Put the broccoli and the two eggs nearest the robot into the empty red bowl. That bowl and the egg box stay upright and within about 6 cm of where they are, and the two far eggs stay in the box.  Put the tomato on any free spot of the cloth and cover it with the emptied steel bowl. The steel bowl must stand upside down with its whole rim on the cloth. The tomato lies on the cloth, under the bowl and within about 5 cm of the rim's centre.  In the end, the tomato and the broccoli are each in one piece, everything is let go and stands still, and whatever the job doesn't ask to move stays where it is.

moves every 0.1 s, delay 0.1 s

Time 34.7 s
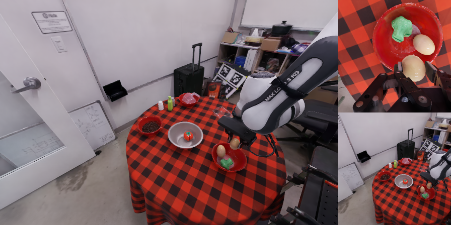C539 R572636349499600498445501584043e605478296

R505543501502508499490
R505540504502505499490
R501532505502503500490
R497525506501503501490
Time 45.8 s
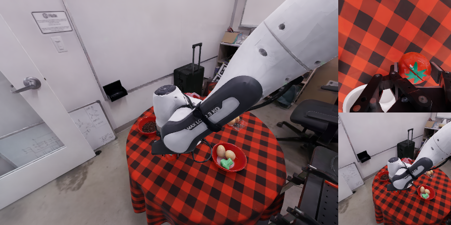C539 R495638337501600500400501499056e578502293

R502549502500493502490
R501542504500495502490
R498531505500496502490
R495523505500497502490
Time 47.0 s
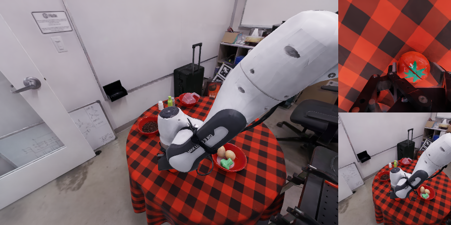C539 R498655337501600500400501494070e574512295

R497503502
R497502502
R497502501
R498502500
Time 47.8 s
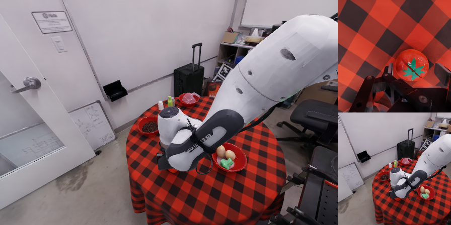C539 R496656338500600500400500492074e574513296

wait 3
R501493499
R501486499
R501469499
R502453499
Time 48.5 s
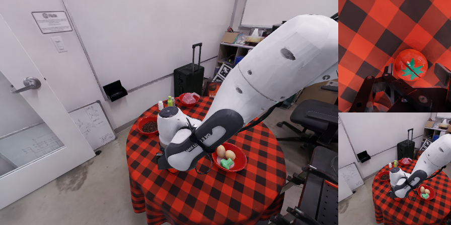C539 R496655338500600500400500493074e574511296

R503435503501497497500
R506423505502493494500
R509440514506485486468
R511462524509478480468
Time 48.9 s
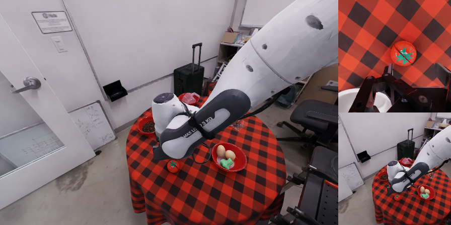C539 R494637340504600499401504487071e576506294

R508485533512473476471
R503502539514470475480
R499510542514470475489
R495513543514471476500
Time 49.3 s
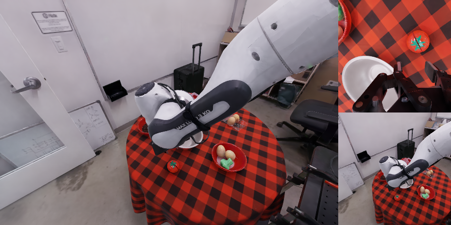C539 R498632347525596512412528462042e574508291

R493511540513475479500
R492507538512478482500
R492503532511482486500
R492500527509486489500
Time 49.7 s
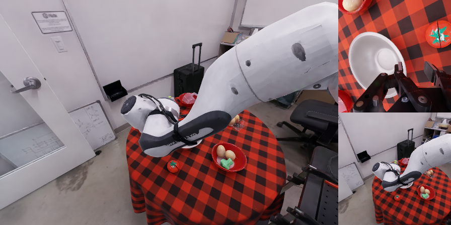C539 R498636355538589526429546446042e568520290

R493498520508490493500
R494497516507493495500
R495496513506495497500
R496495511506497498500
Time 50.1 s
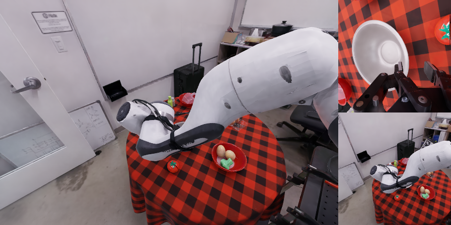C539 R497636358540586531435551443042e567525290

R497495510505497498500
R498495509505498498500
R498496506504498498500
R498498503503499499500
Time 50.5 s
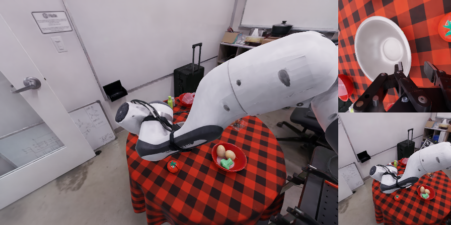C539 R496635360541585534437553443042e566526289

hold
hold
hold
hold
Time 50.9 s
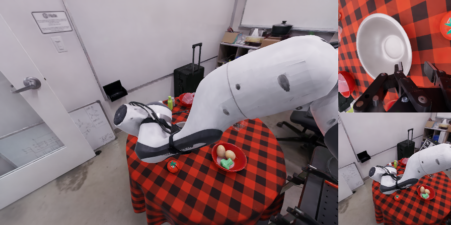C539 R495635360541584536438555443042e566527289

hold
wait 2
R503506502
R506511504
R510520508
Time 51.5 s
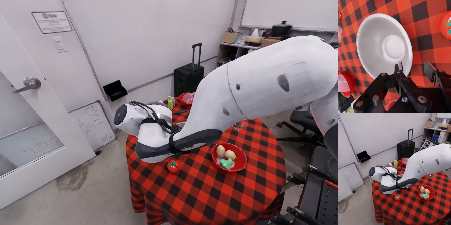C539 R496636361541584536438555444042e566528289

R513527512
R512528513
R510526512
R507521509
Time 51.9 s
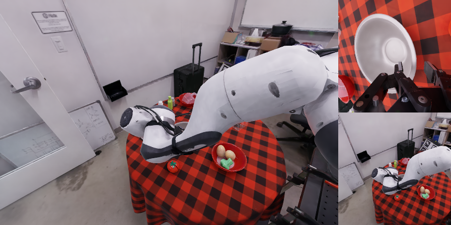C539 R500643364543583535438555444042e566531291

R505517507
R502512505
R501509504
R500506503
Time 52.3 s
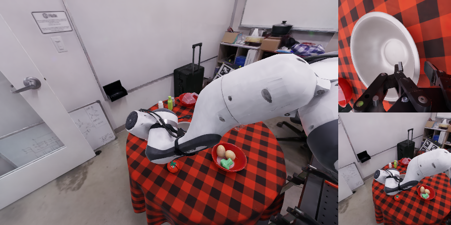C539 R502646365543583535438555444042e567533292

R499504503
R499503502
R498503502
R498502502500499502460
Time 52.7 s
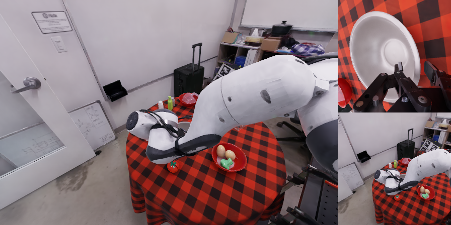C539 R502647365543583535438555444042e567533292

R498501502500499502460
R500501501500499502461
R501501500500500501470
R502501499500500501479
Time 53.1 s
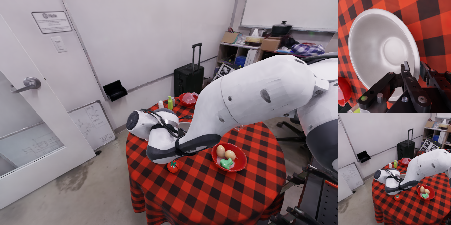C539 R501647366541584536438555444012e567533292

R502500499500500500488
R501495499500500500491
R502490499500500500491
R502478499500500500491
R502466499
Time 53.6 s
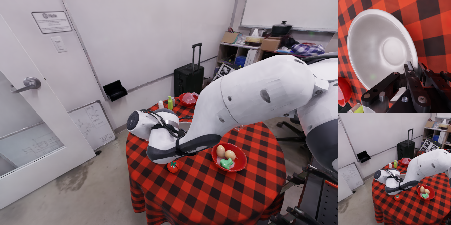C539 R501647366541584536437555444009e567532292

R502452498
R503443497
R506453496
R508467494498499497491
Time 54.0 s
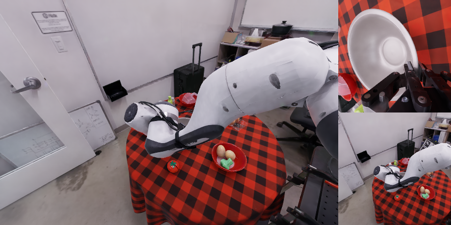C539 R499638367539584537436554445009e567527292

R510481493498499497491
R509490493498498496491
R508493493498498497491
R506492494499498497491
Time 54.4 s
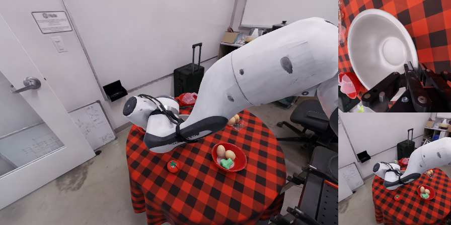C539 R501633367540584536436554445009e568522291

R504491495
R503491497
R502493499
R502497501
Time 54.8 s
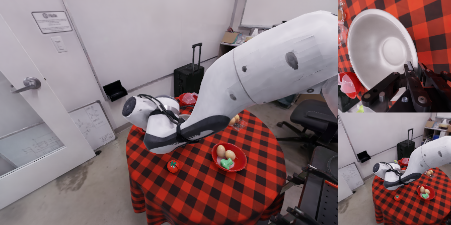C539 R501631365540584536437554444009e568520290

R501500502
R501502502
R500503501
R499502501
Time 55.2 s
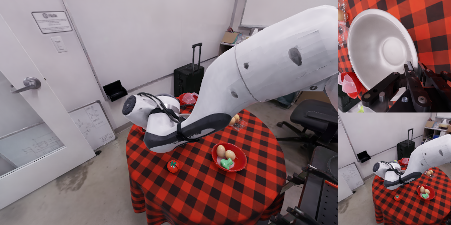C539 R502631366541584536438555444009e569519290

R498502501
R497501501
R498501501
R498501501
R498501501
R497499500498500502491
R497496499497500504491
R496489496493500509491
R496482493489500513491
R497472486483501519491
R499463480478501523491
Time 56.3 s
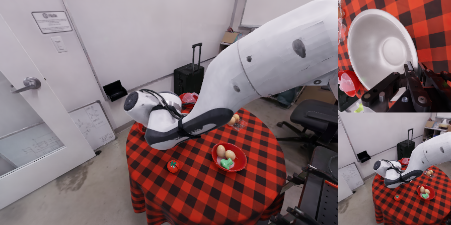C539 R500628366534588533434547441009e572514292

R499454474474501527491
R500447470471501530491
R501445466470501532491
R501446465470500534491
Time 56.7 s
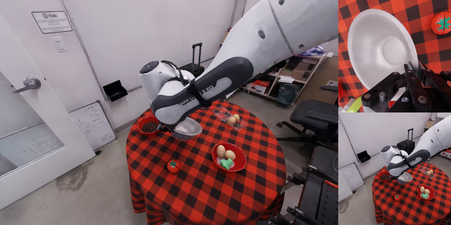C539 R498618363513598511427517434009e581501298

R500451465471500534491
R499455466472500534491
R497461467473501534491
R496465468473502534491
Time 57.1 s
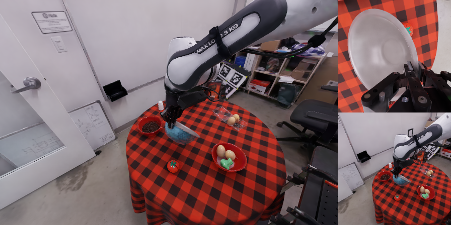C539 R497603353478595477430468437009e598489305

R495469470474502533491
R494472471474502533491
R493477473474502533491
R491482473473502533491
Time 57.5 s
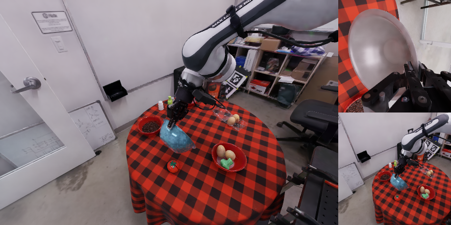C539 R496597346454577456443436448009e608488312

R489495477472503534491
R488505480471503535491
R487518485472503534491
R486527490472504533491
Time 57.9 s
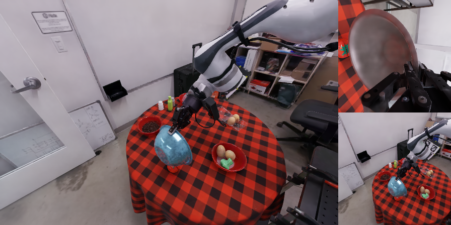C539 R497599335435543437469410471009e616497323

R484530496475505529491
R482529502477505527491
R481524508483505521491
R482519512487505517491
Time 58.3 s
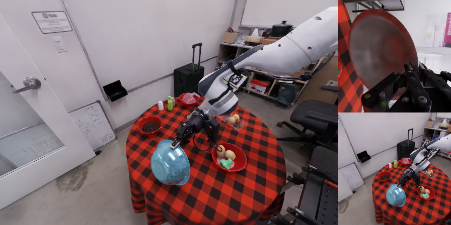C539 R497612329429514431489401491009e619517334

R484514515491505512491
R486511515493505509491
R488508514495504506491
R490506513497503505491
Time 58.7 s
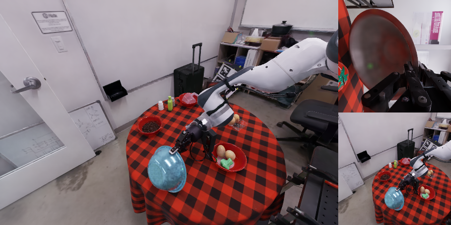C539 R495619330427503432497400499009e618530337

R491505512498503503491
R492505510499503502491
R492504509
R493504508
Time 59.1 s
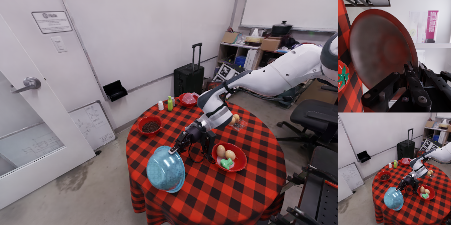C539 R494619331427500432499400500009e618533337

R493504508
R493504508
R493504508
R493504508
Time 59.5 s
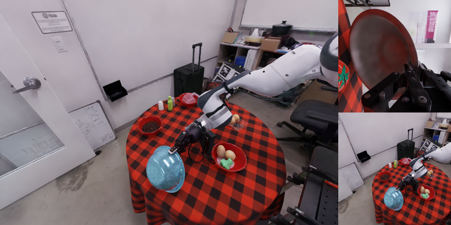C539 R494619331427500432500400501009e618534337

R495503507
R496503505
R497503504
R498503504
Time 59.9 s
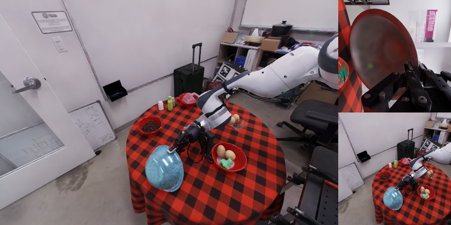C539 R493620332426499433500400501009e617535337

R499502503
R499502502
R500502501
R500502501
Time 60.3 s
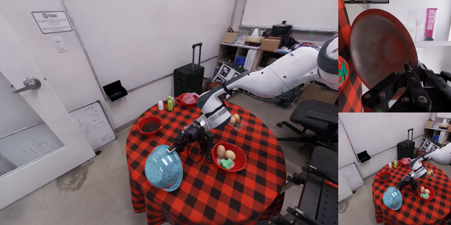C539 R492620333425499434500400501009e617535337

R500502501
R500502500
R500502500
R500502500
R500502500
R500502500
R500502500
R502502502
R504502503
R509502507
R514502512502500499491
R519503515503500498514
R523504517503499496513
R525506517502500492529
R524501513500499490521
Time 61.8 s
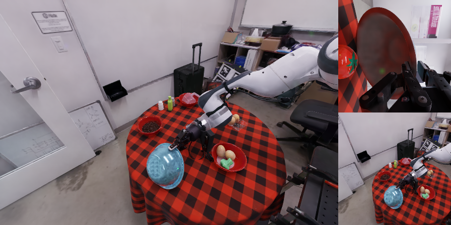C539 R496625339423504437497400497025e618535338

R520498509495500485529
R516498507490502480520
R512504506484506473529
R508508506480510468521
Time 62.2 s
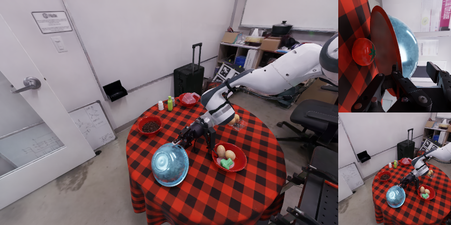C539 R499630346421516441480402500057e618532337

R507515508475514464527
R507521508472517462518
R509524508471521462510
R510526508471523463500
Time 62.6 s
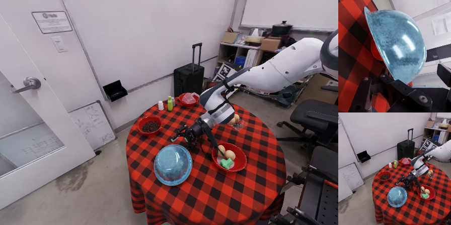C539 R499639352420532450453414521082e614529336

R512524505473524466500
R513521503475523468500
R513515500479520472500
R513510498483517475500
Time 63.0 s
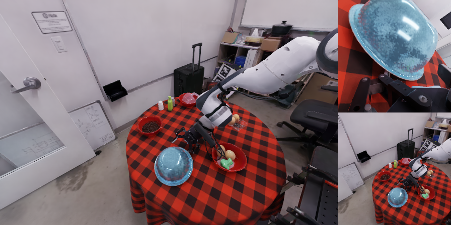C539 R502653358424553463436444552083e607527332

R513502495488512481500
R514498493493507485500
R517497492494504489500
R519496492495502492500
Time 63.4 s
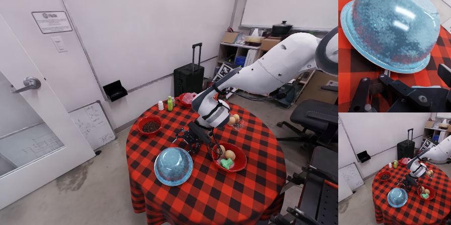C539 R503655360430564469433456560083e602524329

R521495492494502495500
R522494491493501497500
R522493490493501498500
R522493489492500498500
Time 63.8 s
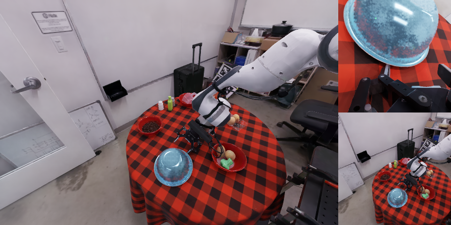C539 R507656363432567471432457560083e602522328

R521491490492500499500
R521489491492500499500
R517489488492499500500
R513489484492499500500
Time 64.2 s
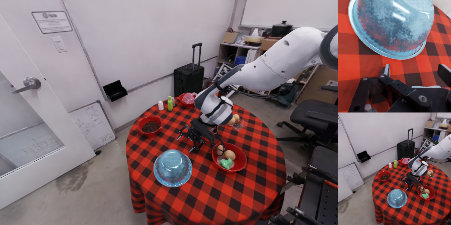C539 R511656366432568472433458561083e603521329

R509489481491498501500
R507489479491498501500
R506489480491498501500
R506489480491498501500
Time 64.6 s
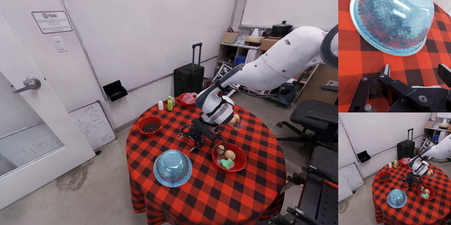C539 R512656366432568471433459561083e604520329

R506490483492498501500
R504491488495499500500
R501494493497500500500
R499497496
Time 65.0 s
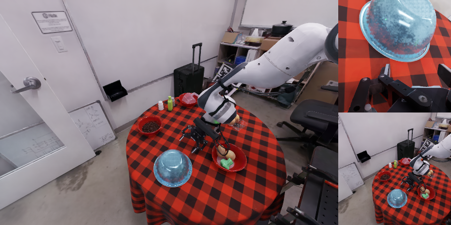C539 R514653362433566466432462563083e605518329

R497499498
R497501500
R498502502
R499502503
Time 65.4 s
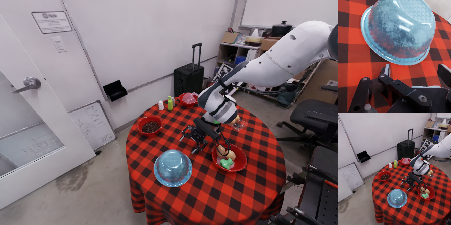C539 R513652361433565466432463563083e605518329

R499502503
R499502503
R499502503
R499502503
R499502503
R499502503
R501496504
R502490505
R507474508
R511459509
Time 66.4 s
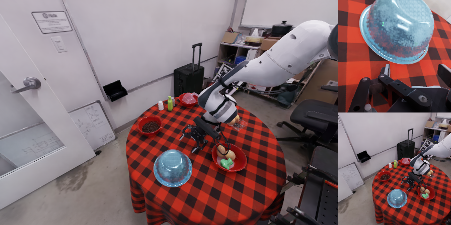C539 R513652362432565466432462563083e606517329

R515444510
R519435507
R520441502
R520451498
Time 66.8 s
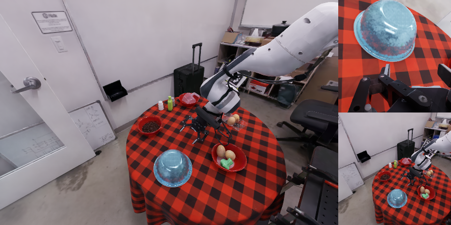C539 R515636369431565468433460563083e609508327

R517468493
R514481490498498499500
R510491489498498499500
R508496490
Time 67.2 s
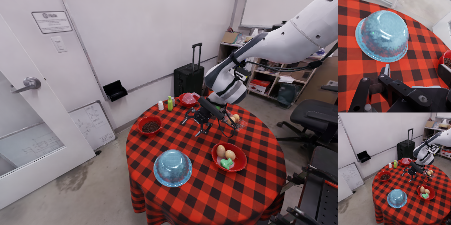C539 R518629370432565468433461563083e612502325

R507497491
R506496492
R506495493
R505495494
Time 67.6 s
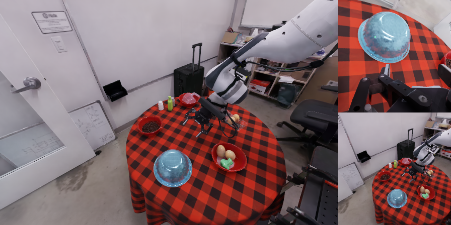C539 R519629368432565467432461563083e612501324

R503496496
R501497497
hold
hold
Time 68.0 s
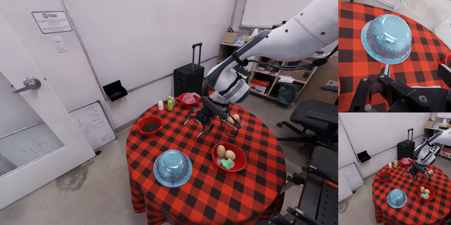C539 R520628367432565466432462562083e612500324

hold
R499502501
R499501501
R499501502
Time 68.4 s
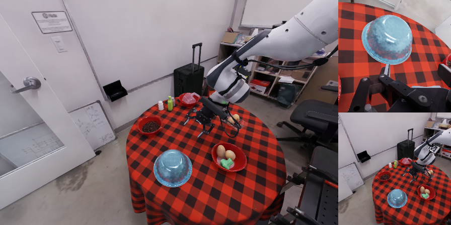C539 R520628367433566466432462562083e612499323

R499501502
R499501502
R499501502
R499501502
